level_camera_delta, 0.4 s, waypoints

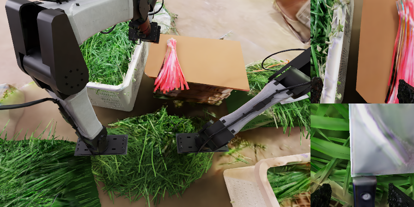R 655 609 350, 20 98 -9, 19 -13 -97, 61. L -40 379 513, 4 82 56, 99 3 -12, 79. Camera 840, 0 90 44, 100 0 0

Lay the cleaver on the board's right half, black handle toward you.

R500500500500500500499 L499463498510501496501
